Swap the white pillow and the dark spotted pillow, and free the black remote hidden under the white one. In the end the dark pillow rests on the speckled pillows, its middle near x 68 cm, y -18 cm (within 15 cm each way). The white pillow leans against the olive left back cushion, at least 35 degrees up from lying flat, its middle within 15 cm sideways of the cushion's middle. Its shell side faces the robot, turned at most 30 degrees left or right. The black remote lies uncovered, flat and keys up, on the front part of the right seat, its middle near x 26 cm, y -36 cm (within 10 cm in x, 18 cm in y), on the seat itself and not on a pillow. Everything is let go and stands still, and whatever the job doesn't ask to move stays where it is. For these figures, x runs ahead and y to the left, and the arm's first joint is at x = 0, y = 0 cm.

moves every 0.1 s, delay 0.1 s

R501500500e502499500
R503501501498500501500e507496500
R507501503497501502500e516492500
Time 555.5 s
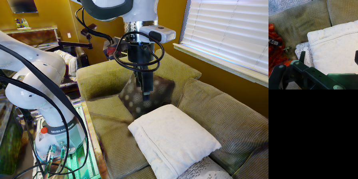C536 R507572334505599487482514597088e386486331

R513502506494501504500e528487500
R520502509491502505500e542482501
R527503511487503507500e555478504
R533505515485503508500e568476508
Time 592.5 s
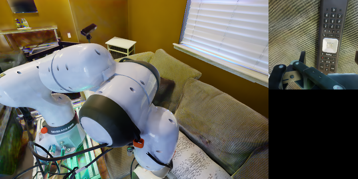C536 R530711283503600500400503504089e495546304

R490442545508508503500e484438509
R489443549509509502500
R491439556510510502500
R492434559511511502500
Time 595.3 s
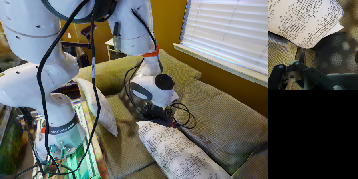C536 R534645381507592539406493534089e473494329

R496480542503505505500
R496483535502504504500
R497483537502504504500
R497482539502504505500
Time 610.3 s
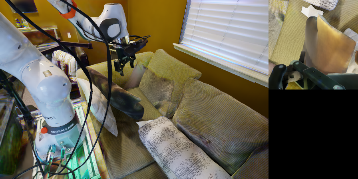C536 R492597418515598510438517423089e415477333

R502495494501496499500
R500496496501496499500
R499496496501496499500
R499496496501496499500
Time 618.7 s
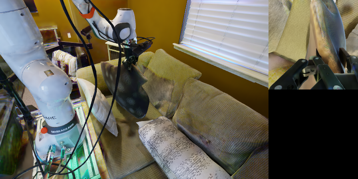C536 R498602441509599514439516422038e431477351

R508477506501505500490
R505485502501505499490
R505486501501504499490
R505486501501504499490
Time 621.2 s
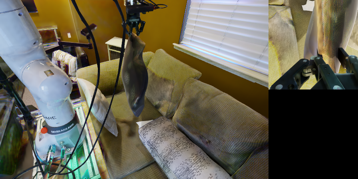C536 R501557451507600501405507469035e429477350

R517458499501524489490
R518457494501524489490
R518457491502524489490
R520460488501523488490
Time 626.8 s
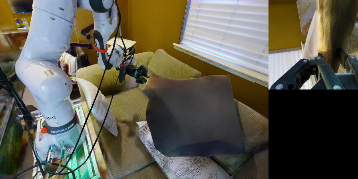C536 R527613419581521445486598517034e457501390

R497567501493502502490
R499562500493502503490
R500566497493502502490
R501569495493502501490
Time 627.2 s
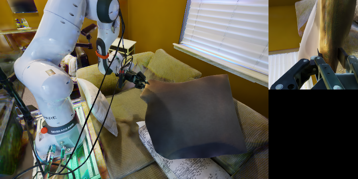C536 R525624421580518443489598516034e460510397

R502562494493502502490
R503566491494503501490
R504568489495504499490
R506569487495504497490
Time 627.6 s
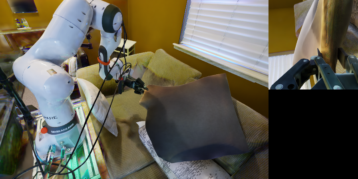C536 R524636421580516442493598517034e462521404

R507570485495505496490
R508568484495505495490
R508564484495505495490
R509563483497505495490
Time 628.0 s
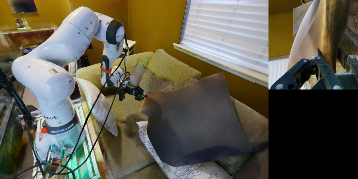C536 R524649420579511440500598518033e463534409

R508564479499506495490
R506556476499505496490
R505553476499505496490
R503549478499505496490
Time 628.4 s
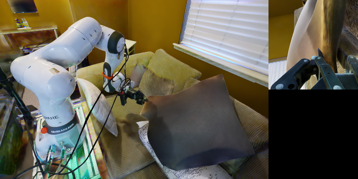C536 R526659419578507438506598518032e463546412

R502546481500504496490
R500541482500504497490
R498539481500503498490
R497538480500503498490
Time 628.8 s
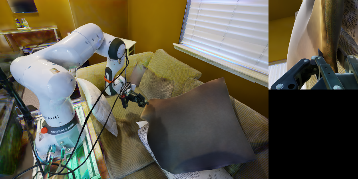C536 R528664419577504437510598519032e463554413

R497538479500503498490
R497539479499503498490
R497539478499504498490
R497539478500504498490
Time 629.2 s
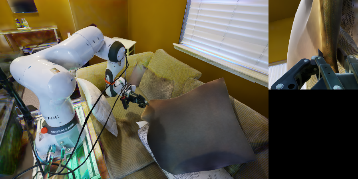C536 R529667420577503436513597520032e462558413

R496537477500504499490
R495534477500503500540
R494532476499503500540
R493531476499503501540
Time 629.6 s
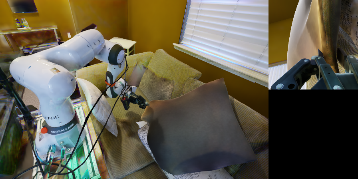C536 R530669420577501436515597520036e462562413

R493529478498503502540
R491527482498503503539
R490522486498502503530
R492515492499501502520
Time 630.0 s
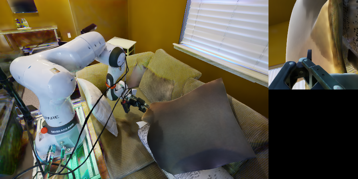C536 R530674415576501435516597520072e462565413

R495507497499501501512
R498501502
R499497504
R500496504
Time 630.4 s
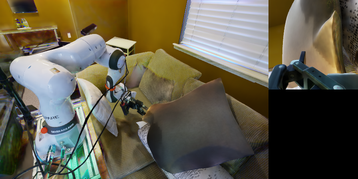C536 R528677413575501433515597519088e462568413

R500497502
R500497500
R500497499
R500498499
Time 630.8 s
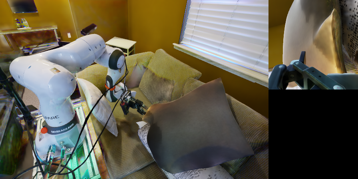C536 R528677414575501434516597520088e462568413

R500498499
R500498499
R500498499
hold
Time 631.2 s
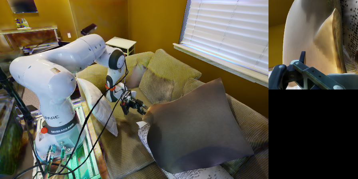C536 R528677414575501434515597519088e462568413

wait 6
R500498500
hold
hold
hold
hold
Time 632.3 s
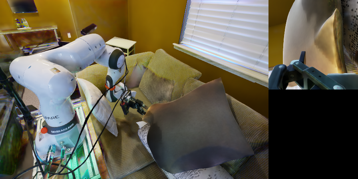C536 R528677414575501434515597518088e462567413

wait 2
R491501508501501501500
R482502516501503503500
R472498525502507507500
R466494532503510510500
R475494526503509509500
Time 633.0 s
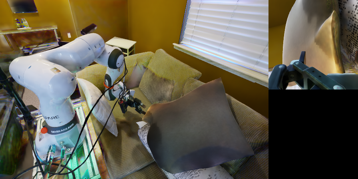C536 R523676418573504432512597519088e460566414

R481484524505507512500
R485476521506507515500
R492462516508503520500
R499449510511499524500
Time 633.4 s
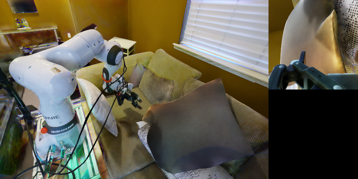C536 R516671426568514428503597522088e460559414

R506440504513495527500
R508433498514494528500
R503431494514492527500
R497432492514491527500
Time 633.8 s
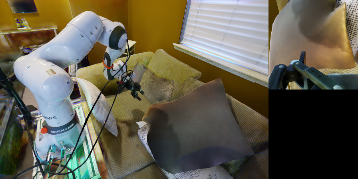C536 R518655431564538433480592533088e466534406

R489437491513488525500
R484442491512485523500
R479447491511483521500
R475449491510481520500
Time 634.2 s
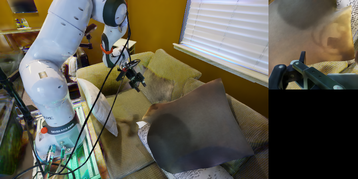C536 R516637431558561446454579540088e466507389

R472450492510480519500
R471449492511480518500
R471448493511480518500
R473446493511480517500
